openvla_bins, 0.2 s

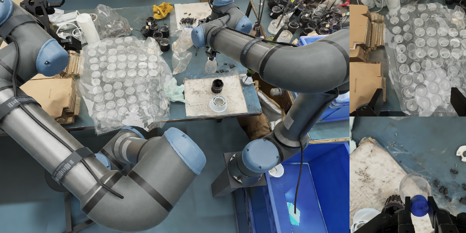R 193 -307 1051, 2 46 89, 58 -73 37, 24. L -383 -228 721, -3 -3 100, 100 -9 3, 88. Camera 961, -1 -46 -89

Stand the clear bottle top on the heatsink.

146 162 101 128 128 128 58 128 128 128 128 128 128 255
